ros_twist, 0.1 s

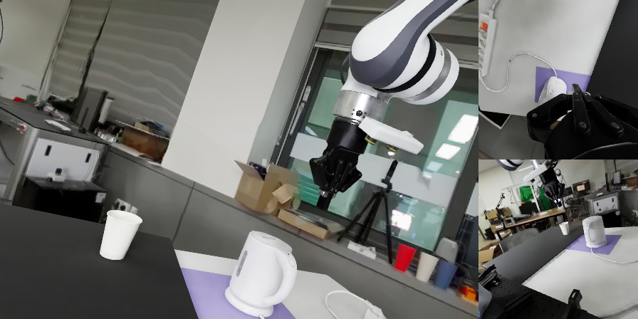R 505 -41 332, 11 -9 -99, -5 99 -10, 0. Camera 53 409 367, 88 -47 -1, -43 -84 33

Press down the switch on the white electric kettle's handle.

twist: {linear: {x: 0.106, y: -0.063, z: -0.072}, angular: {x: 0.12, y: -0.09, z: -0.01}}
gripper: {position: 0.000}
